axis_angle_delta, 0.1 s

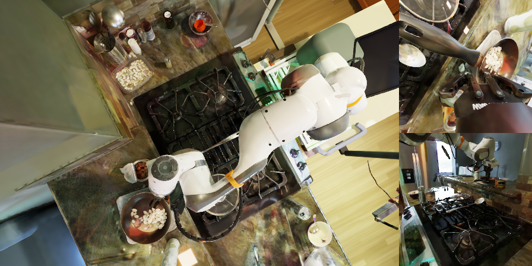R 814 75 206, 36 28 -89, 71 53 46, 25. Camera 585 -29 1058, -3 -6 -100, -89 45 0

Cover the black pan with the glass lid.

position: -1.4 -1.0 3.6; rotation: 0.27 -0.93 -0.26 0.9; gripper: 6.5
